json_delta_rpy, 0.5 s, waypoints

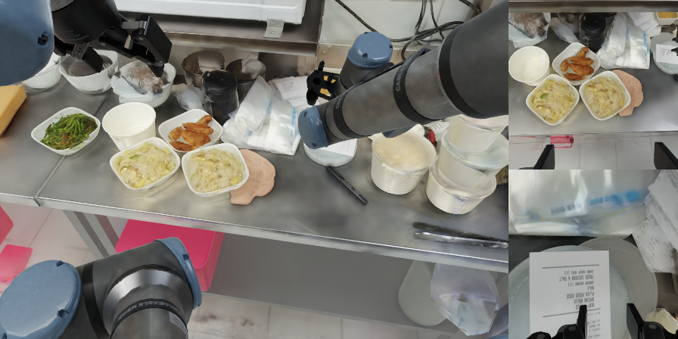R 618 -93 58, 35 11 -93, 93 -16 33, 39. L 265 227 428, 46 -2 -89, -2 -100 2, 87. Camera -142 -21 714, 65 12 -75, 17 -99 -1

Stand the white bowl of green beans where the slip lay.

{"right": {"position": {"x": -20.3, "y": 0.6, "z": 27.8}, "rotation": {"roll": -1.1, "pitch": -7.1, "yaw": 0.1}, "grip": 1.00}}
